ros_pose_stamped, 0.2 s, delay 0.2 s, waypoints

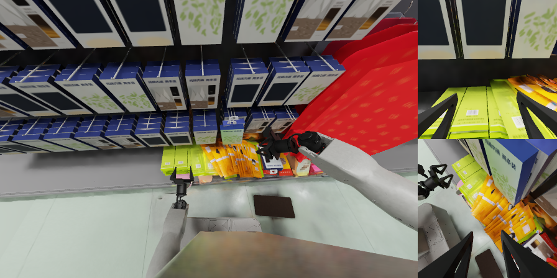R 470 -190 460, 29 58 -76, 84 -53 -9, 44. L 443 223 247, 99 1 14, 1 -100 0, 89. Base. Camera 160 60 1038, 54 0 -84, 0 -100 0
right_pose: {position: {x: 0.4697, y: -0.1902, z: 0.4600}, orientation: {x: -0.829, y: -0.441, z: -0.281, w: 0.201}}
right_gripper: {position: 0.0442}
left_pose: {position: {x: 0.4428, y: 0.2226, z: 0.2467}, orientation: {x: -0.655, y: -0.004, z: -0.756, w: 0.004}}
left_gripper: {position: 0.0894}
base: {forward: 0.0000, left: 0.0000, turn_left: 0.000}

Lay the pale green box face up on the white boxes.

right_pose: {position: {x: 0.4896, y: -0.1751, z: 0.4800}, orientation: {x: -0.793, y: -0.515, z: -0.264, w: 0.192}}
right_gripper: {position: 0.0436}
left_pose: {position: {x: 0.4430, y: 0.2228, z: 0.2469}, orientation: {x: -0.650, y: -0.007, z: -0.760, w: 0.003}}
base: {forward: -0.0001, left: -0.0002, turn_left: 0.000}
